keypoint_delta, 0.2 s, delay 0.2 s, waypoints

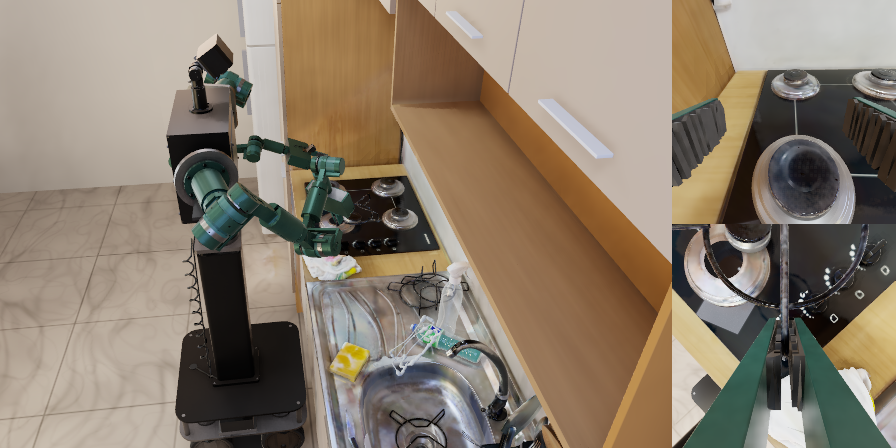R 9 1147 1705, 24 91 34, 82 0 -58, 5. L -42 1139 2109, 91 38 14, 15 1 -99, 80. Camera 1273, 0 56 83, 100 0 0

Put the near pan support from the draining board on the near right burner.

R486532571494498504487498514 L500500500500500500500500500
